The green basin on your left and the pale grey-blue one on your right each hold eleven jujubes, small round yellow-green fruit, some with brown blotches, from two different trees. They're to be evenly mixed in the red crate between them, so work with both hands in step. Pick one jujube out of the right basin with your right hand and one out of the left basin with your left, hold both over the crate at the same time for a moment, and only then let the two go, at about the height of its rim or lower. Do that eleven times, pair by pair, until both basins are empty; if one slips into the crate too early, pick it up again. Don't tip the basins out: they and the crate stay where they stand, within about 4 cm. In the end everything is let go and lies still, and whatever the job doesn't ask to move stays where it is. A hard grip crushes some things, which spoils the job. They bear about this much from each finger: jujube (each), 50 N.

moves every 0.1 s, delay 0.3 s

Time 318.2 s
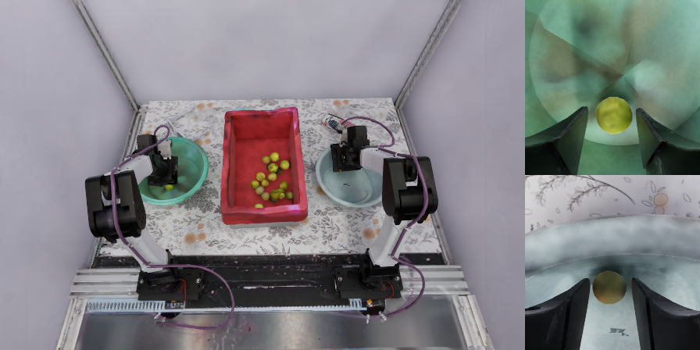C560 R573735399492584553599502512046 L412733380499591541600500503050

L502508499
L502507498
L501504499
hold
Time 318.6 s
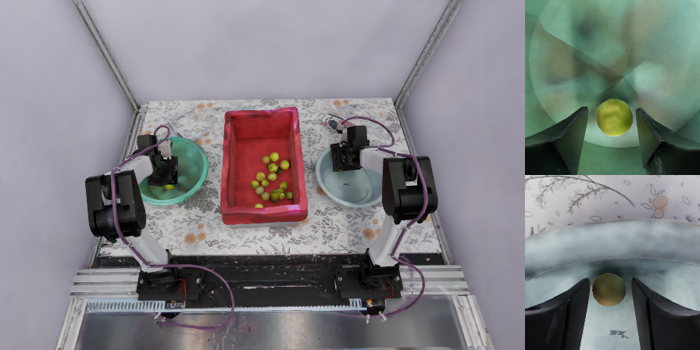C560 R573735400492584554599502512046 L412734381499591541600500503050

hold
hold
R500500500500500499473 L501500500500500500473
R500500500500500499473 L501500500500500500473
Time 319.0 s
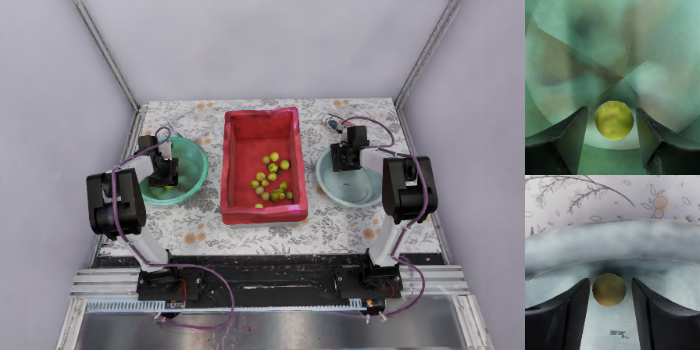C560 R573735400492584554599502512046 L412736380499592540600500503050

R500500500500500500481 L501500500500500500480
R500499500500500500487 L500500500500500500488
R500499500500500500487 L500500500500500500488
R500499500500500500487 L500500500500500500488
